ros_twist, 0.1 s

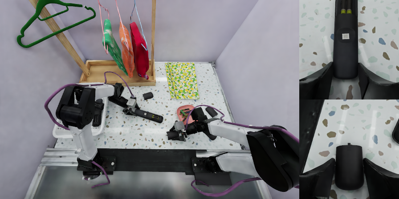R 157 -114 19, -16 87 -46, 98 19 0, 50. L 303 110 21, -27 -86 -44, -96 29 2, 46. Camera 29 26 703, 47 0 -88, 1 -100 0

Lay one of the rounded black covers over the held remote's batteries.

right_twist: {linear: {x: 0.001, y: 0.001, z: 0.089}, angular: {x: -0.09, y: 0.01, z: -0.15}}
right_gripper: {position: 0.009}
left_twist: {linear: {x: 0.000, y: 0.000, z: 0.000}, angular: {x: 0.00, y: 0.00, z: 0.00}}
left_gripper: {position: 0.000}
